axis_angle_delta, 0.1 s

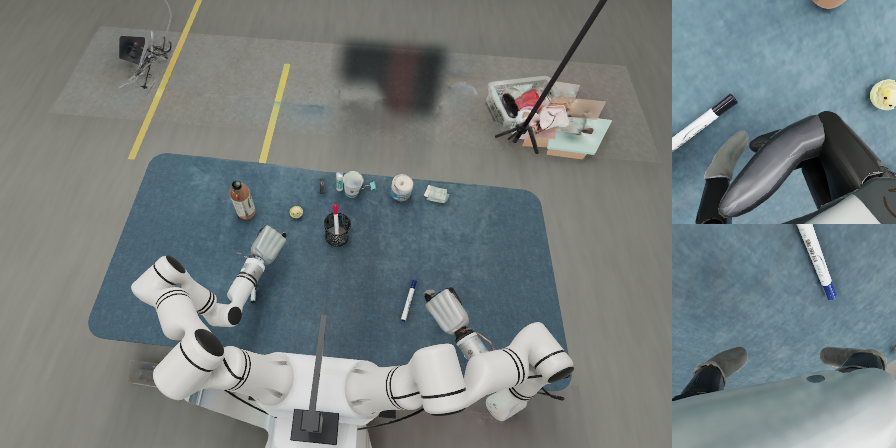R 276 -328 128, 48 -9 -87, 65 71 29, 63, tips 3 87 132, -6 142 144, -16 85 90, -29 92 71, -48 91 67. L 421 212 84, 30 10 -95, 85 -49 22, 70, tips 1 86 131, 14 146 141, 21 84 89, 45 91 98, 52 87 60. Camera -99 -32 1259, 47 3 -88, 10 -100 2

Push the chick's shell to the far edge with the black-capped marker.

right position: 0.0 0.0 0.0; rotation: 0.18 0.55 0.82 0.1; gripper: 6.9; thumb: 0.0 0.1 -0.1
left position: -3.1 0.9 -0.3; rotation: 0.72 -0.32 -0.62 9.7; gripper: 7.6; thumb: 0.0 0.1 -0.1; index: 0.0 0.0 0.0
